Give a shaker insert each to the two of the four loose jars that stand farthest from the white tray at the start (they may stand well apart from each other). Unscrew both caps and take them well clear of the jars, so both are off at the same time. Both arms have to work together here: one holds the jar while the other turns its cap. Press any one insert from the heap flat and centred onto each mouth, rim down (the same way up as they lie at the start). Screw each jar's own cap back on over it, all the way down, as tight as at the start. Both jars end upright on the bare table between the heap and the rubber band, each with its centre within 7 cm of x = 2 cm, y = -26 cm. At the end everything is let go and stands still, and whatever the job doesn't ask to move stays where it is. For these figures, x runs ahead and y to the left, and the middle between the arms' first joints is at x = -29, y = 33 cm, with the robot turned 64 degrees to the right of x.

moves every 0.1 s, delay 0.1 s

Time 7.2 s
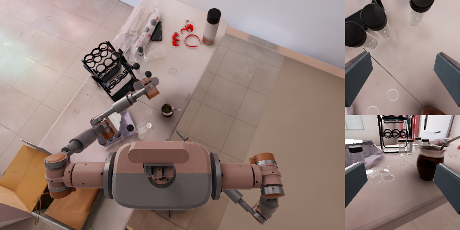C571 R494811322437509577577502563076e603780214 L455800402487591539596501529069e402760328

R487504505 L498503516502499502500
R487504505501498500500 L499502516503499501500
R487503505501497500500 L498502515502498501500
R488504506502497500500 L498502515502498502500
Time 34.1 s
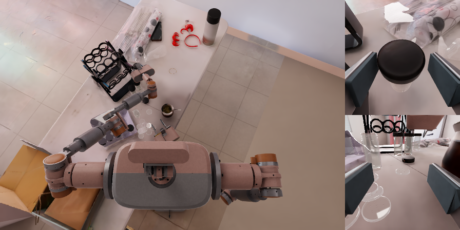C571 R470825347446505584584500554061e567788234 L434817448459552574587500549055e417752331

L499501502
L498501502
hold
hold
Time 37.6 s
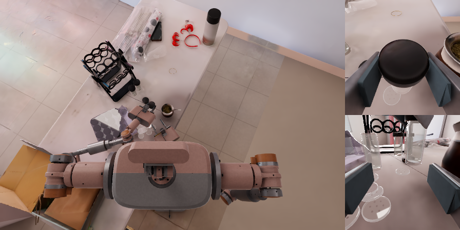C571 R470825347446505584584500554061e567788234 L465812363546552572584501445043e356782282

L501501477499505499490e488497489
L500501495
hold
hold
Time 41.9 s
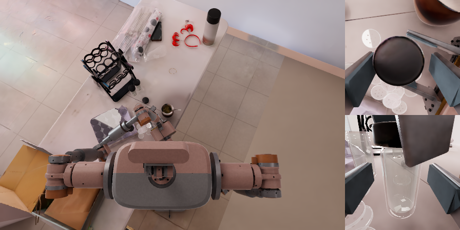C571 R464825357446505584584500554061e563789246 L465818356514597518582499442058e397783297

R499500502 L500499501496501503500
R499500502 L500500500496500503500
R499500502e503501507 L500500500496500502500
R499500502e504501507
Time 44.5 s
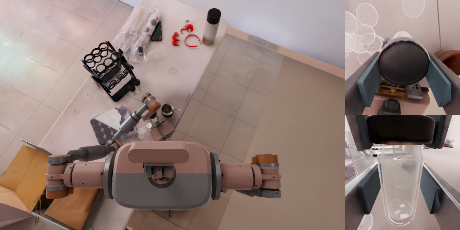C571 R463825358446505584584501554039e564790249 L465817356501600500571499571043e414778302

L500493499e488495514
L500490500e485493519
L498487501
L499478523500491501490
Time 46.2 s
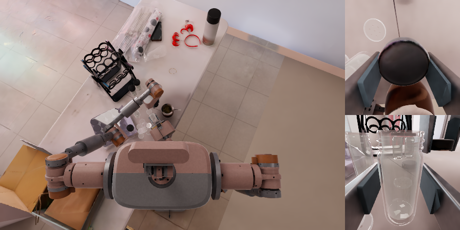C571 R463825358446505584584501554039e564790249 L468826380501600499559500581043e414766319

L493536519e502492507
L494522512e501495505
L497508505e501498502
L499501501
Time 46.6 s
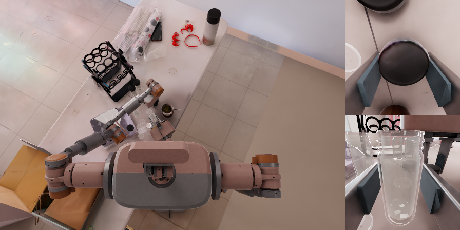C571 R463825358446505584584501554039e564790249 L466836385500600499558500582043e414764321

hold
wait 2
L499504500
L499507500
L500505500500499500517
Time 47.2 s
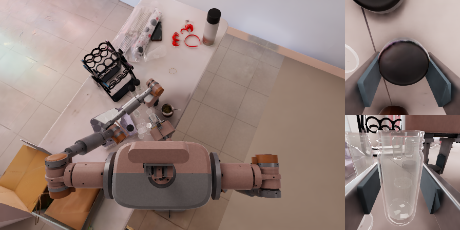C571 R463825358446505584584501554039e564790249 L467837385501600500558500582043e414764322

L500502500500499500517e494497506
L500500500500500500511e493496506
hold
hold
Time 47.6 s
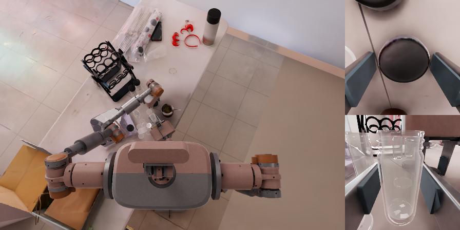C571 R463825358446505584584501554039e564790249 L467837385501600499557500582060e413763323

hold
L500488500
L500476500
L489471484500492500486
L477470466500483500486e462519488
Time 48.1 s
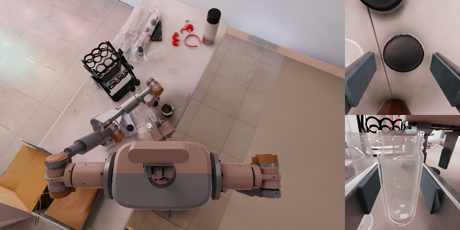C571 R463825358446505584584501554039e564790249 L465829383501600500553500585051e410764323

L484484476500490500500e469512494
L494496494
hold
hold
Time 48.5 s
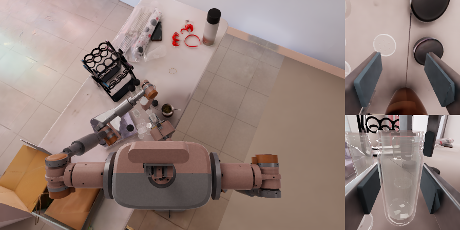C571 R463825358446505584584501554039e564790249 L460825377500600499544500590047e402769319

hold
L495507493500499500500e494507494
L487520481500496500500e484517482
L485522478500495500500e482518480
L492512487e490510489
L498503496
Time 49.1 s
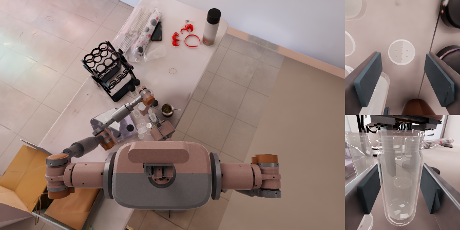C571 R463825358446505584584501554039e564790249 L455832370500600499540501592047e398772315

hold
hold
hold
L501506500
L502512501
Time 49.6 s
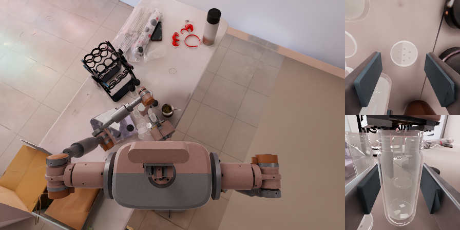C571 R463825358446505584584501554039e564790249 L456832371501600500540500592047e398773315

L501512500
L501511499e493497505
L500512499e492496505
L498508500
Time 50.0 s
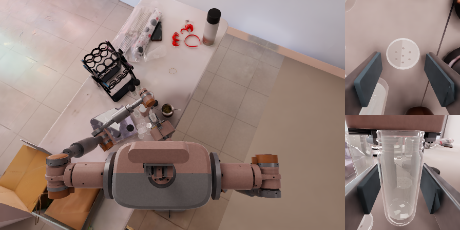C571 R463825358446505584584501554039e564790249 L457837370501600499540500592047e397773315

L499505501
L500502500500500500481
L500501500500500500481
L500500500500500500492
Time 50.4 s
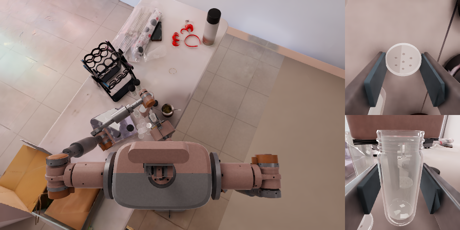C571 R463825358446505584584501554039e564790249 L457838371501600500540500592036e396772315

L500500500500500500492
L500500500500500500492
L500493500
L500486500
L500472500500505500490
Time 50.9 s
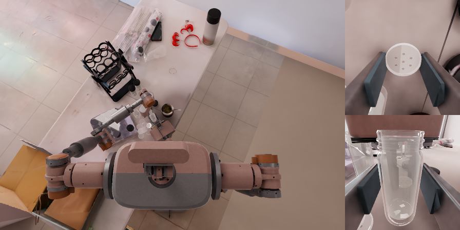C571 R463825358446505584584501554039e564790249 L457836370501600500540500592036e396771317

L500461500500511500490
L501456501500512500490e493484518
L501456501500512500490e494483519
L509463487501513500490
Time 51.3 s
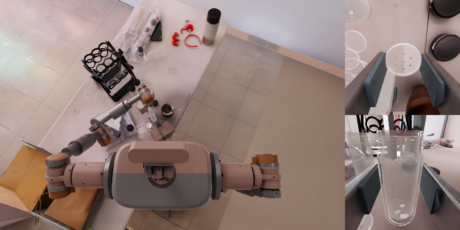C571 R463825358446505584584501554039e564790249 L457819370501600499555501584036e395768321

L518471471501514499490
L522474464500515499490
L522474463500514500490
L514485479500509500490
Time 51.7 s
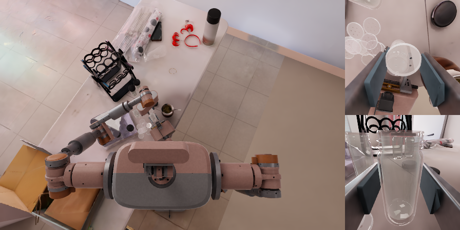C571 R463825358446505584584501554039e564790249 L463808359501600500569500573036e396766323

L505496494
hold
hold
L498504500506499496490
L496508499513499491490
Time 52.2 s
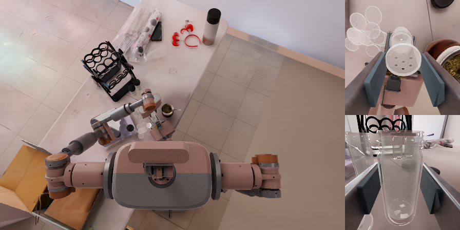C571 R463825358446505584584501554039e564790249 L465806356503600503572496569036e396768320

L494510497515501490490
L494511496514501490490e474529459
L494511496514500490490e479531451
L495511495514499490490
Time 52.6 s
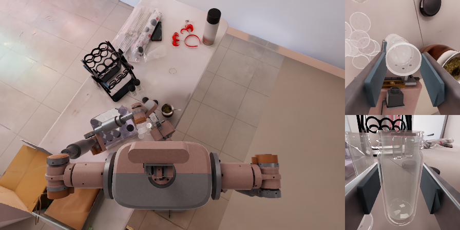C571 R463825358446505584584501554039e564790249 L463810355518595525570470565036e385777308

L497512496507500494490
L498513497e505514473
L501506502e518513477
L504502503
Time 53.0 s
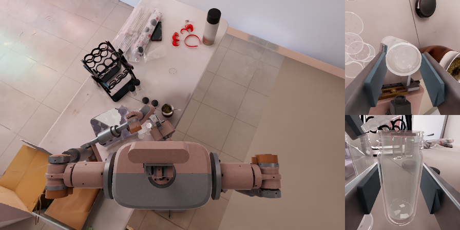C571 R463825358446505584584501554039e564790249 L463814355524592531568462562036e382783297

L505499506
L505499507e515503496
L504501506494500504490e526498507
L503504504488499508490
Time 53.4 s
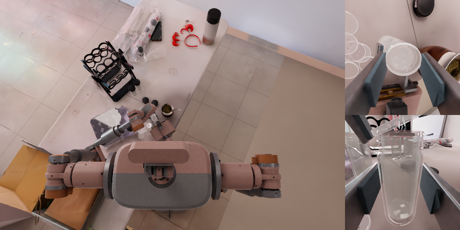C571 R464825359447505585585501553039e564790249 L464814357522594527569466564036e389783297

L502503503486499510490
L501503502485500511490
L499504500485500511490
L498503499486499510490
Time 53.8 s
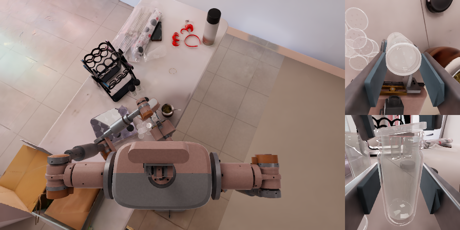C571 R464825359447505585585500553039e564790249 L465815357506600507573491568036e400778307

L498502498492499506490e503486520
L498502498e490493513
L497501499
L498501499
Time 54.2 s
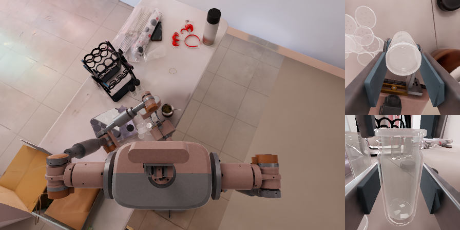C571 R464825359447505584584500554039e564790249 L465816357502600500572499569036e403774313

L498501499500501500516
L499501499500501500516
L499501500500500500505
hold
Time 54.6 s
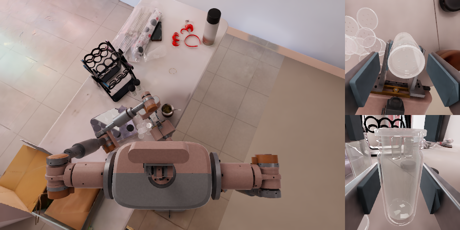C571 R463825359446505584584500554039e564790249 L464816357501600500572499569051e402774313

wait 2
L501489500500500500508
L501478500500500500508
L502472522
L504470543e503466539
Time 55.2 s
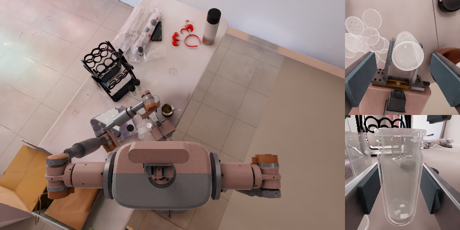C571 R463825359446505584584500554039e564790249 L464810359500600499573500568059e403771316

L502481530e499475528
L499493510
hold
hold
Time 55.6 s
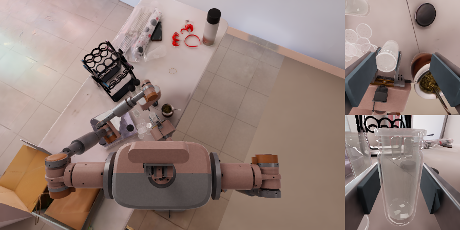C571 R463825359446505584584500554039e564790249 L465804367501600500573499569059e404765323

hold
L501503503e501499501
L504512510e503497502
L507524519e505495504
L507533526499499500500e506493505
L503539529e507492506
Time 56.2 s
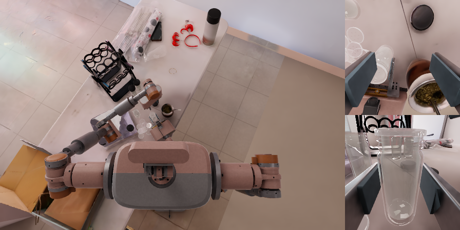C571 R463825359446505584584500554039e564790249 L467814373501600499573500568059e406763325

L500540529e507493506
L497537525e506493505
L495530519e505495504
L495518512501500501500e503497502
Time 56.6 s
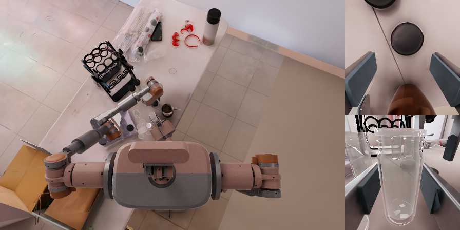C571 R463825359446505584584500554039e564790249 L467828383501600499573500569059e408761327

L498507505e501499501
hold
hold
hold
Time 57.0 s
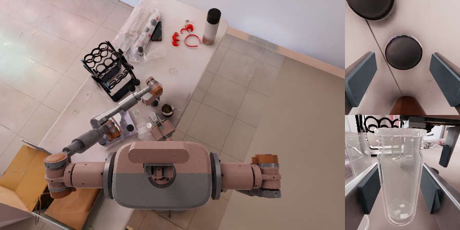C571 R463825359446505584584500554039e564790249 L466831385500600499572500569059e409760327

hold
L500505500
L500509500
L500513500
L500514500e497497504
L500515499e496497504
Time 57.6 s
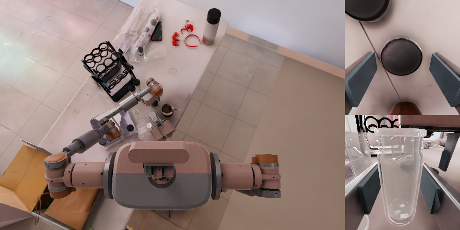C571 R463825359446505584584500554039e564790249 L467836385501600499573500569059e409760327

L499508500
L498502500500500500460
L499500500500500500460
L500501500500500500460
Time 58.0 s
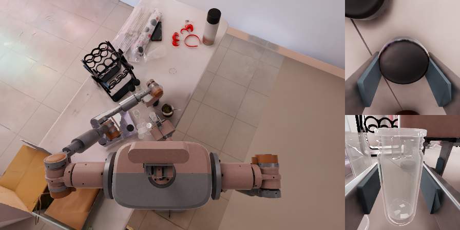C571 R463825359446505584584500554039e564790249 L466838385500600500573500569043e408759328

L500501500500500500460
L500500500500500500460
L500494500
L500488500
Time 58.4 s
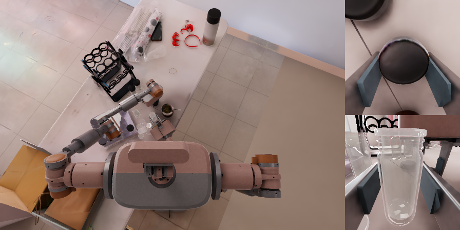C571 R463825359446505584584500554039e564790249 L467837385501600500573500569043e407760328

L500474491500502500490
L498462482500505500490
L498457479500506499490
L498458478500505499490
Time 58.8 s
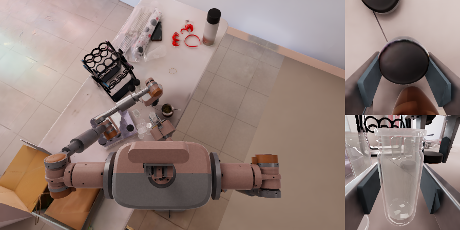C571 R463825359446505584584500554039e564790249 L466823380501600500576500565043e403761327

L497463467500506500490
L496468455500507500490
L496471450500507500490
L496471450500507500490
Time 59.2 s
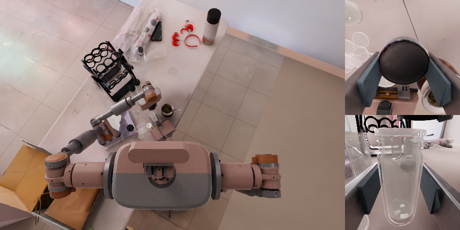C571 R463825359446505584584500554039e564790249 L464808363500600499581500558043e399764325

L498483471500505499490
L501495492
L500500500
hold
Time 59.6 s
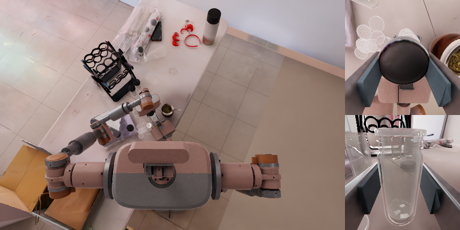C571 R463825359446505584584500554039e564790249 L463804355501600499584500554043e397766323

hold
L500504500503500499490
L500508499506500497490
L499510497506500496490
L499510497506500496490
L499508498504500497490e497516481
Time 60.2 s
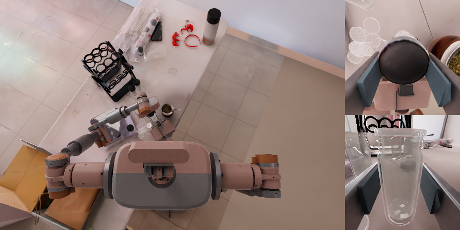C571 R463825359446505584584500554039e564790249 L463807355506599508583490554043e392770318

L499508498504500496490e498517478
L500509498506499495490
L499510498506500496490
L499510497506500496490e494515476
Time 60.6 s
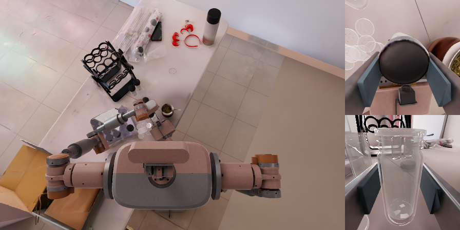C571 R463825359446505584584500554039e564790249 L463811355512598516582481553043e390776311

L499507498505500497490e500516475
L500507497
L501508499
L500506500
